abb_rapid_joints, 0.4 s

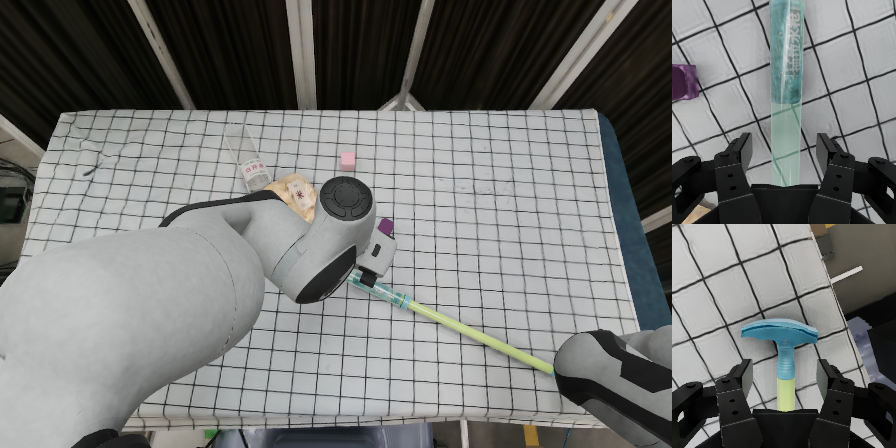R joints -23 1 -13 -162 0 160 32, 288 -457 52, -4 2 -100, -92 38 5, 53. L joints -15 22 -14 -130 11 151 29, 464 -14 50, 0 0 -100, -93 37 0, 53. Camera 244 -8 831, 37 1 -93, 6 -100 1
T_ROB_R: MoveAbsJ [-23.0,0.9,-12.7,-162.0,-0.4,160.2,32.3], vmax, fine, tool0;
T_ROB_R: g_MoveTo 52.9;
T_ROB_L: MoveAbsJ [-14.9,21.7,-13.9,-130.5,11.1,151.3,29.4], vmax, fine, tool0;
T_ROB_L: g_MoveTo 52.6;

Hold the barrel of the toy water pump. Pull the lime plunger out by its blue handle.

T_ROB_R: MoveAbsJ [-23.6,-15.4,-13.1,-160.8,-6.6,142.7,36.4], vmax, fine, tool0;
T_ROB_R: g_MoveTo 52.7;
T_ROB_L: MoveAbsJ [-12.6,10.7,-17.0,-130.3,4.8,140.4,34.0], vmax, fine, tool0;
T_ROB_L: g_MoveTo 52.8;
